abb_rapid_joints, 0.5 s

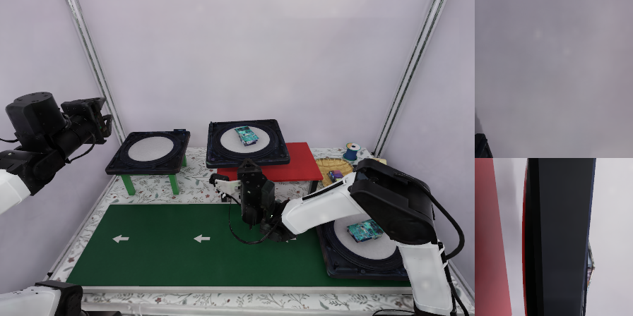R joints 62 119 68 53 58 -93, 362 -12 213, 100 7 3, -3 2 100, 21. L joints -9 57 56 -1 -6 -91, 359 354 404, 100 -7 -2, 2 0 100, 41. Camera -200 -4 667, 80 3 -60, 2 -100 -2
T_ROB_R: MoveAbsJ [62.4,119.5,68.1,53.1,58.5,-92.6], vmax, fine, tool0;
T_ROB_R: g_MoveTo 20.9;
T_ROB_L: MoveAbsJ [-8.9,57.3,56.4,-0.6,-5.5,-90.7], vmax, fine, tool0;
T_ROB_L: g_MoveTo 41.1;

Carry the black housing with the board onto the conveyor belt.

T_ROB_R: MoveAbsJ [62.2,118.0,69.9,55.3,58.4,-94.1], vmax, fine, tool0;
T_ROB_R: g_MoveTo 0.0;
T_ROB_L: g_MoveTo 41.0;
